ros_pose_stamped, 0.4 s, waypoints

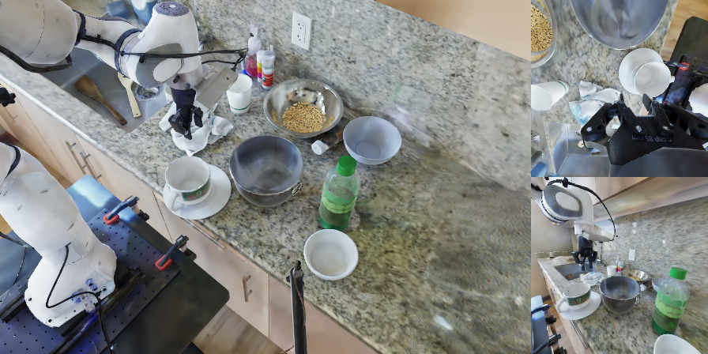R 403 -8 349, -3 -1 -100, -98 -19 4, 46. Camera -66 -632 1181, 45 37 -81, 63 -78 -1
pose: {position: {x: 0.4035, y: -0.0076, z: 0.3488}, orientation: {x: 0.770, y: -0.637, z: -0.009, w: 0.016}}
gripper: {position: 0.0458}

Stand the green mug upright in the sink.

pose: {position: {x: 0.3870, y: -0.0286, z: 0.3048}, orientation: {x: 0.777, y: -0.629, z: -0.001, w: -0.001}}
gripper: {position: 0.0459}
